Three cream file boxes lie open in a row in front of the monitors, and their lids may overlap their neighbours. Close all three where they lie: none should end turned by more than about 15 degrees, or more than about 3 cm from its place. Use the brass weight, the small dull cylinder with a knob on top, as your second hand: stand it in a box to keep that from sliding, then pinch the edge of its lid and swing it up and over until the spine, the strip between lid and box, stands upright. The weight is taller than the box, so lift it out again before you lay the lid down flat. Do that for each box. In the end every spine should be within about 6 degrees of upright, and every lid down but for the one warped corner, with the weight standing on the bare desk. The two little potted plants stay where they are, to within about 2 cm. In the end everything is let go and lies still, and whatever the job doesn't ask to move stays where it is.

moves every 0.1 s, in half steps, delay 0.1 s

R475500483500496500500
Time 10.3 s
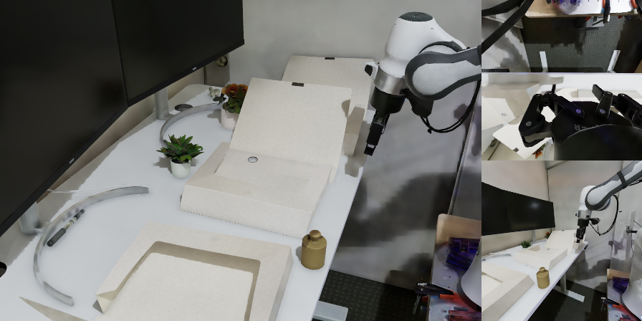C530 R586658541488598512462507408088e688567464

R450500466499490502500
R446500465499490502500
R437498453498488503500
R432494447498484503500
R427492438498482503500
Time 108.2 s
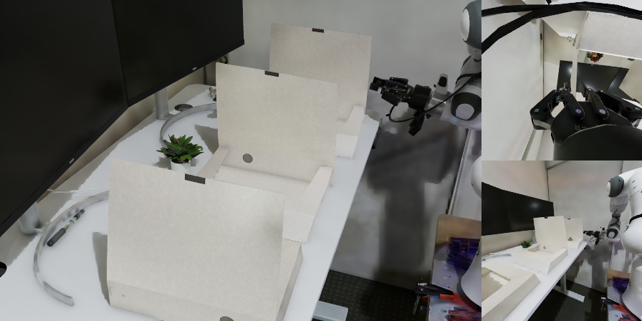C530 R608649633411486544455514412035e649570524

R457518428467506461505
R448520426465502460500
R449522429465500460500
R450526430464500459500
R452530432462500460500
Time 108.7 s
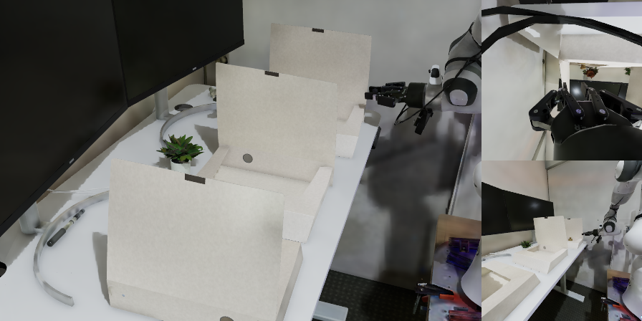C530 R601655625415519549451507413040e650561506

R453532433462500460500
R454534436464500459500
R457536438464500459500
R457538441464502459500
R458538444464502459500
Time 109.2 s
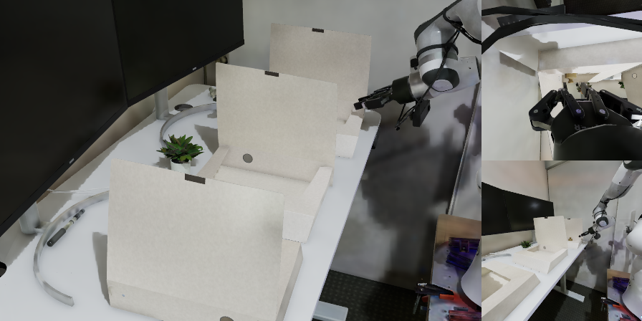C530 R592660616425551542451498413040e650559496

R456536450465506460505
R455532457465508460505
R453520476469520465507
R452510493473530469500
R452496516480540477508
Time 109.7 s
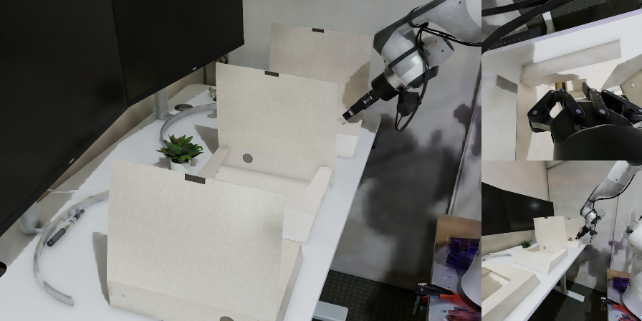C530 R584665608444576531443492418047e647558493

R454490533488546483505
R459486546493550487509
R462488552496548489500
R472496542498536493500
R475498544498536493505
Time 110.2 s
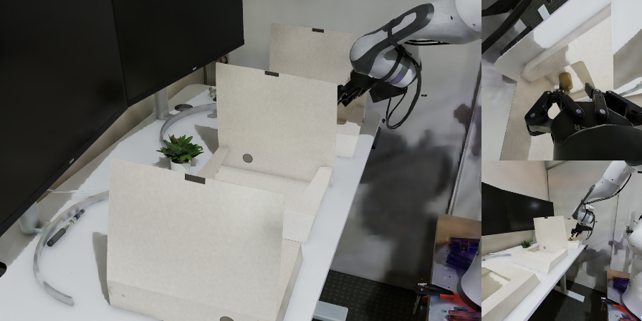C530 R576660613462583540421494438059e644559494

R484504536497528495505
R481498541498532493500
R484502533498526493500
R481502534498528493505
R482504532496528492505
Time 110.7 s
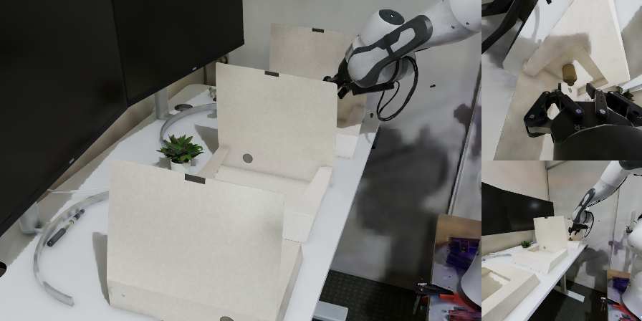C530 R572656619472583548411496455064e642560497

R485502532495526491500
R488504531495524491500
R491506528495520491500
R491508524496518492500
R490510520496516492500
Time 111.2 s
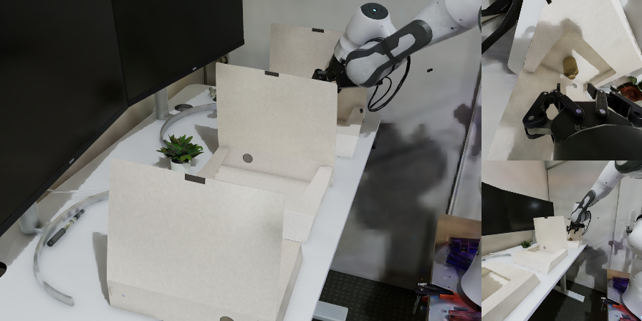C530 R569653624481584551405496470069e640561500

R489510517496516492500
R490510515495514491500
R494512513495510491500
R499514512496506492500
R502516507497504490500
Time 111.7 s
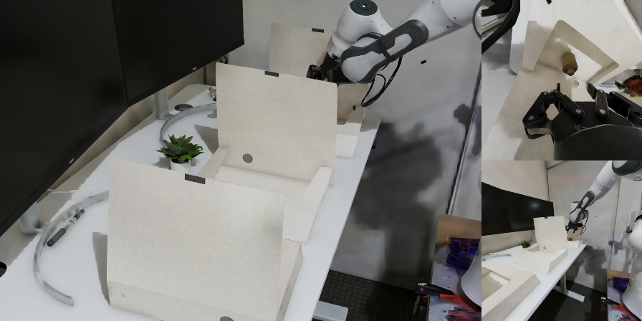C530 R567652627485584552402496478069e639561502

R505518504497502490500
R504518501497502490500
R504518501496502492500
R502514501498500493500
R500510503
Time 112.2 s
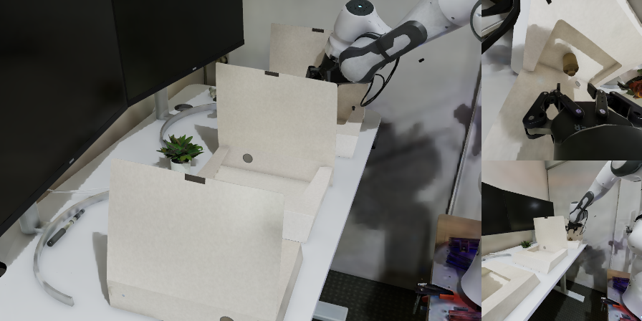C530 R567653627488585551402498480069e638562503

R502504504
hold
hold
hold
hold
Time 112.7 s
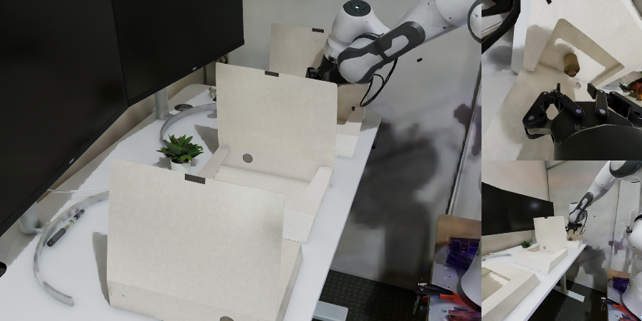C530 R567654628490585551402500480069e637562505

hold
R498522506
R494546513
R491574521
R487586526
R486576527
R487566523
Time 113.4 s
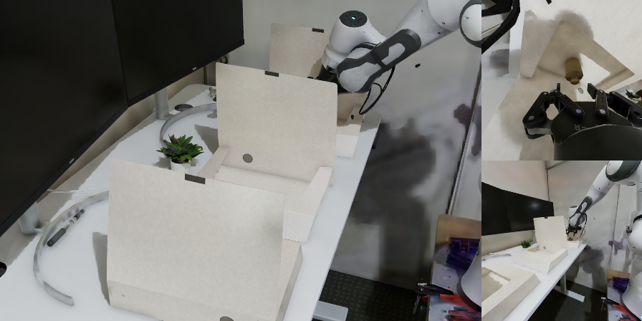C530 R568664629491586550402502480069e635564509

R485552519
R486542514
R489532511
R491526508
R492522507
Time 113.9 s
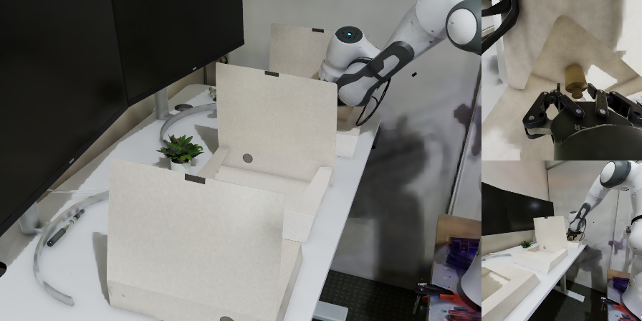C530 R567674631491586550402502480069e631568514

R492520507
R491520505
R492520504
R492520504
R492514504
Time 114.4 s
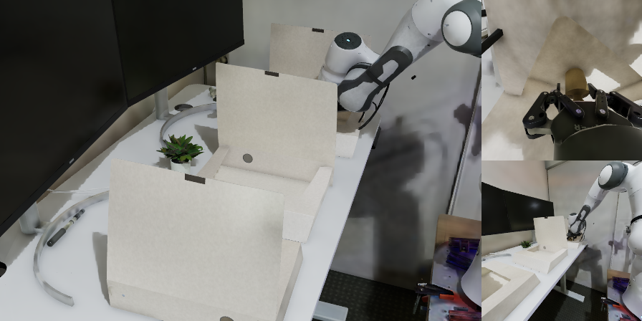C530 R567678632492586550402502480069e630569516

R492508504501500506465
R492504504502500507465
R492500504502500507467
R495500503502500504477
R498502503502500504481
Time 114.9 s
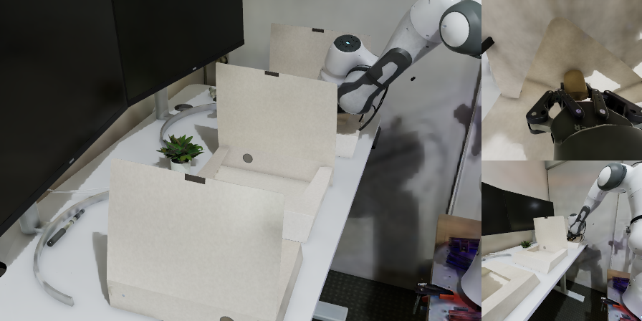C530 R566679632491586550402501480053e630570517

R498502503502500504481
R498502503502500504481
R498502503
hold
hold
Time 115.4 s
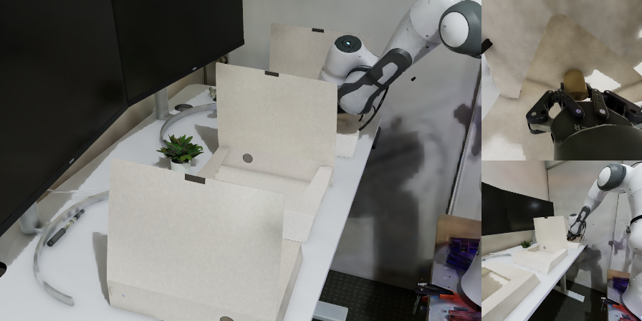C530 R566679632490585551402501480053e629570517

hold
hold
hold
hold
hold
